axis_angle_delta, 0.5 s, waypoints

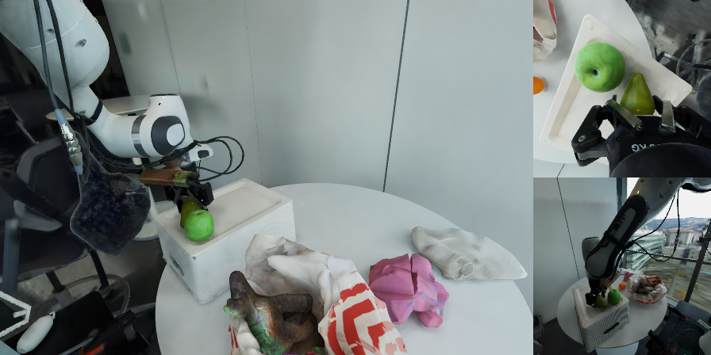R 480 270 178, 0 0 -100, -47 88 0, 79. Camera 196 -383 596, 61 67 -43, 71 -70 -8

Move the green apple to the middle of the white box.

position: -1.1 -2.9 8.8; rotation: -0.01 0.03 1.00 6.8; gripper: 8.8
